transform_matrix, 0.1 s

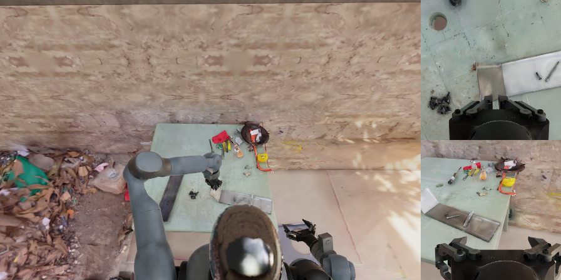R 292 -326 176, 77 23 -59, 25 -97 -4, 103. L 501 48 100, 3 -7 -100, -40 -92 5, 11. Camera -84 56 1256, 64 1 -77, 1 -100 -1
right matrix: 0.580 0.252 0.774 0.292 0.117 -0.967 0.227 -0.326 0.806 -0.041 -0.590 0.176; gripper: 0.103
left matrix: 0.917 -0.399 0.026 0.501 -0.396 -0.916 -0.068 0.048 0.051 0.052 -0.997 0.100; gripper: 0.011

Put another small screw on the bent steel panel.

left matrix: 0.865 -0.501 0.028 0.515 -0.501 -0.865 -0.027 0.093 0.037 0.009 -0.999 0.098; gripper: 0.010
